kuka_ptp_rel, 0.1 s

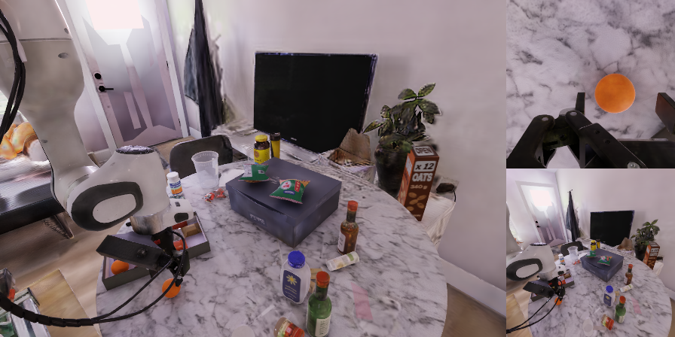R joints 19 15 -9 -165 13 176 -23, 309 32 64, -8 -3 -100, -34 94 0, 71. Camera 150 -427 588, 66 59 -47, 64 -76 -6

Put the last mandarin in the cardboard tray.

PTP_REL {A1 -1.19, A2 1.72, A3 1.13, A4 0.56, A5 -0.02, A6 1.24, A7 -0.06}
GRIP(70.7)
